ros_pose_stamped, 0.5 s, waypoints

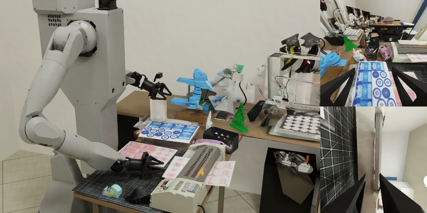R 435 -187 61, 97 23 -1, 1 0 100, 31. L 319 240 265, 93 -3 -37, -3 -100 1, 89. Camera 955 -1659 933, -32 88 -34, 94 34 0
right_pose: {position: {x: 0.4351, y: -0.1870, z: 0.0614}, orientation: {x: 0.441, y: 0.559, z: 0.551, w: 0.436}}
right_gripper: {position: 0.0314}
left_pose: {position: {x: 0.3186, y: 0.2395, z: 0.2645}, orientation: {x: 0.828, y: -0.010, z: 0.560, w: 0.011}}
left_gripper: {position: 0.0893}

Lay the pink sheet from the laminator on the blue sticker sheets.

right_pose: {position: {x: 0.4718, y: -0.1781, z: 0.0658}, orientation: {x: 0.438, y: 0.557, z: 0.554, w: 0.438}}
right_gripper: {position: 0.0286}
left_pose: {position: {x: 0.3186, y: 0.2397, z: 0.2642}, orientation: {x: 0.828, y: -0.010, z: 0.560, w: 0.011}}
left_gripper: {position: 0.0891}
